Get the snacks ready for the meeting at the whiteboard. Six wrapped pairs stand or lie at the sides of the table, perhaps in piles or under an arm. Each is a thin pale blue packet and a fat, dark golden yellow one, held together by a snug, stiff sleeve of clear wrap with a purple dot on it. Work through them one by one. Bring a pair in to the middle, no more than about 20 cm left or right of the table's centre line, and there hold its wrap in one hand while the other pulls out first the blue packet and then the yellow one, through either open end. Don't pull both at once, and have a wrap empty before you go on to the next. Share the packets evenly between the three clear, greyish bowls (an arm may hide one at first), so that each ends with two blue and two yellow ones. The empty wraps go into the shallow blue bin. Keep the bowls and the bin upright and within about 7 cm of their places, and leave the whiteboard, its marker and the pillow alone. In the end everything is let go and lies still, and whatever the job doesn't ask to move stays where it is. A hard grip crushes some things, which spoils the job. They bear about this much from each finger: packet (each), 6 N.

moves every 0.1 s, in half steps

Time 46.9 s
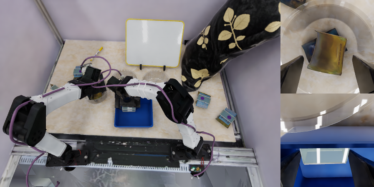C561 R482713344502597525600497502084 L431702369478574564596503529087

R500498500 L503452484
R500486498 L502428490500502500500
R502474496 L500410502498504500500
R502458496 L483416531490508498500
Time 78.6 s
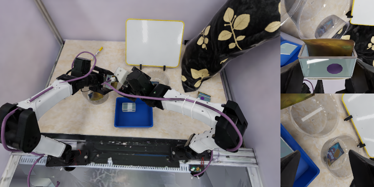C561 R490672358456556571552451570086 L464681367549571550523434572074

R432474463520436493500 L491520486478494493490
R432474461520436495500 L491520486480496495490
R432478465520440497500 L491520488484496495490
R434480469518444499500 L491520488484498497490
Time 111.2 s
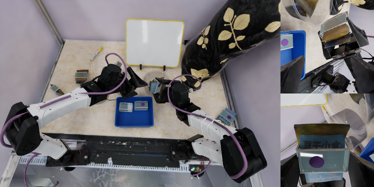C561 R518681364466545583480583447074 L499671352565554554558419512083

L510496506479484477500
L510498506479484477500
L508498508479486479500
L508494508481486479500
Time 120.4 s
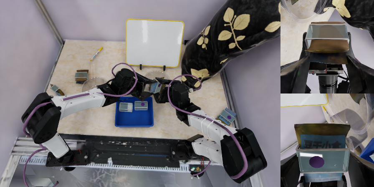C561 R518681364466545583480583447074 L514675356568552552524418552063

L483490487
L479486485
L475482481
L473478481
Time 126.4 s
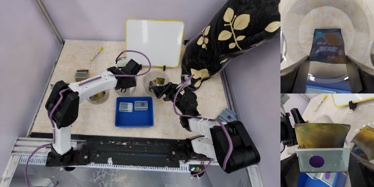C561 R520681361447507585566566536074 L476698375488577563598499520063

R504506492506500496490 L493516524508494510500
R504506492 L493518522508492510500
R504504494 L493520520508494510500
R502498496 L491518518508494510500
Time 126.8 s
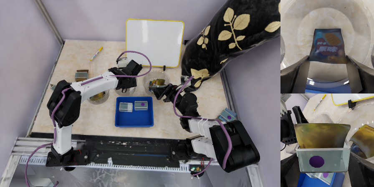C561 R521683360447507585567564537074 L476700377487576564598500520063

R502496498 L489516517506494510500
R502494500 L489516513506494510500
R500496500 L486516511504492510500
L484516509504492510500
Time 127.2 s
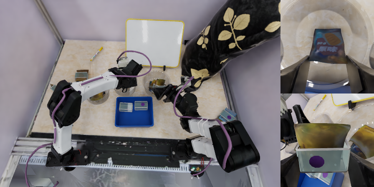C561 R521683360447506585567564537074 L477700378487575565598499520063

L484518509504492510500
L486514507502494508500
L490508504502496506500
L494502502
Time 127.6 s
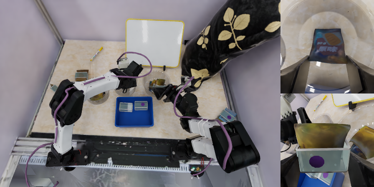C561 R521682360447505585567564538074 L475702378483574566598503522063

hold
hold
hold
hold
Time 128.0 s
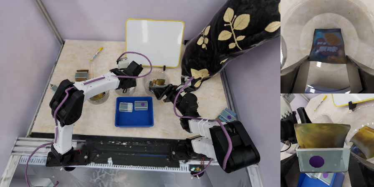C561 R521682360447505585567564538074 L475702379482573566597504522063

R500500500504498496490 L502500498500500498524
R500500502510494490490 L502500498500500498524
R498500502519490479490 L502492496500500498518
R496500502529484469490 L504484494
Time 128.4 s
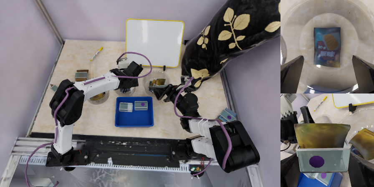C561 R521682360447504584569560541074 L475702379482573566597504522086

R492502502532482462490 L505466488
R492502502536480460490 L507450482
R490498504540478460490 L511430471500498492500
R492496506542478460490 L517410469501498484500
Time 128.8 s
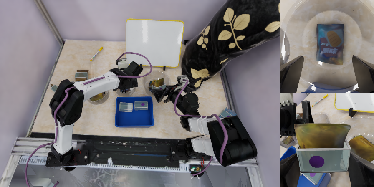C561 R521683360440501580574539555074 L473701377480574564597506523086

R490494506542478458490 L528400463502498468500
R490490506544478460490 L538400456502498454500
R488488509546478460490 L546414454497498444500
R489488513546478460490 L546438450493498442500
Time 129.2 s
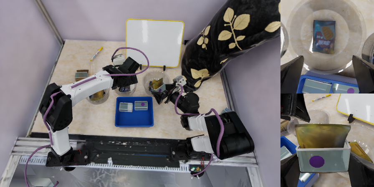C561 R521684360432500574573515567074 L476690373490575565596489527086

R489488515546478460490 L550458450489498440500
R489482515548478462490 L552464453489498438500
R491484516550478462490 L556456457489498436500
R491488514548478462490 L558444463491498434500
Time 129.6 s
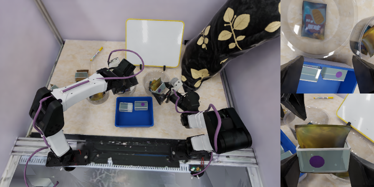C561 R520683361425498567566488574074 L480689367506579561590470531086

R489490515548476462490 L557438467493496432500
R489490515548476464490 L555436467491496432500
R489492513548476464490 L553438467491496434500
R491494512548478464490 L555436469491496434500
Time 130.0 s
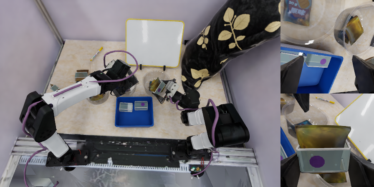C561 R519683362419498558555462575074 L485685362523578558578450537086

R490494510548478464490 L555434469491496432500
R490494510548478464490 L553432469491496432500
R490498510546478466490 L553428471491496432500
R492504510542478466490 L553426471493496432500
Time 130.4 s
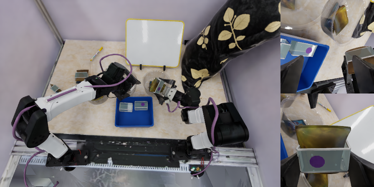C561 R519680362413496550540436566074 L490682358538574555562435544086

R492510508537480470490 L555424471493498432500
R494512508531482473490 L553426471493498432500
R492514506525484477490 L555428475493500436500
R494514506517486481490 L555430479495502438500
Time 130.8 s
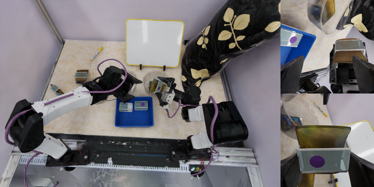C561 R518679363410498542527420554074 L494679356552566555542425551086

R494516506511490485490 L559438487498504448500
R496518506503492488490 L562448493500506456500
R498518508498494492490 L562460505502508466500
R498520508494496494490 L562480509501510476500
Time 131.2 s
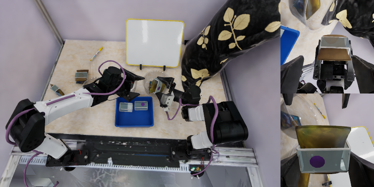C561 R518679362408499540522416549074 L499676358559557557528419552086

R498516508492496496490 L552492502499512484500
R498516510492496496490 L552488500501512486500
R498516508490498498490 L554468501505512484500
R500516504490498498490 L556462503507512484500
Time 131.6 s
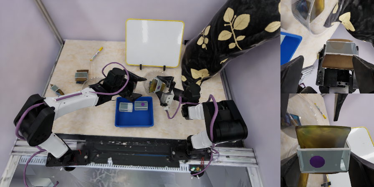C561 R518679364408500539521416550074 L502681360559558555527421554086

R500514498492500498490 L554466503505512486500
R500508498 L548470500505512488500
L546470498505512488500
L548470498505512488500
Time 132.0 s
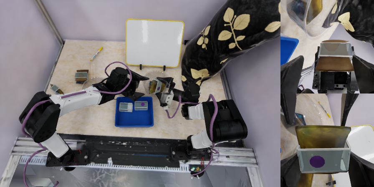C561 R518681363408503538520418553074 L505682361560558555527420554086

R500494500 L548470498505512488500
R500494500 L546468496505512488500
R500494500 L540466494503510488500
R500494500 L536462492503510488500
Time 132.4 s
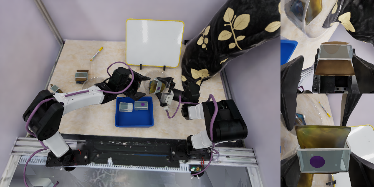C561 R518681363408503538520418553074 L507683362561558555527420554086

R500494500 L534460490503510488500
R500494500 L532464490505510488500
R500494500 L529466489504510490500
R500494500 L528470491504510490500
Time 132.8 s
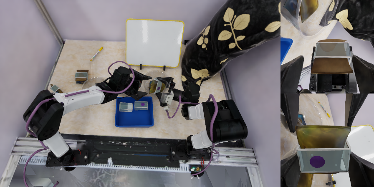C561 R518681363408502538520418553074 L509680362563555555526419552086

R500496502 L520476493502508492500
L510490496502504496500
L502500496
L500504498
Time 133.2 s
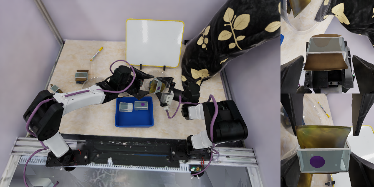C561 R518681363408502538520417553074 L511678361566553554525417551086

L498506498
L498506500
L498506500
L498506500
L498504500
L498504500
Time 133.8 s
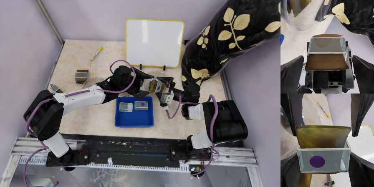C561 R518681363408502538520417552074 L511678361566553553525418551086

L498504500
L498504500
L498504500
L498504500
hold
L498504500
L498504500
L498504498
L498504500
L498504498
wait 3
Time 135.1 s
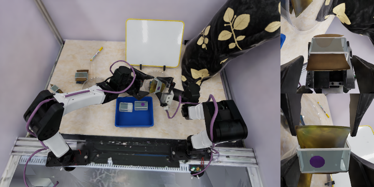C561 R518681363408502538520417552074 L511678361566553553525418551086

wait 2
L502500500
L504500498498502498500
L508500496
L512500493
L516500491
L518498489500500496500
L514496493
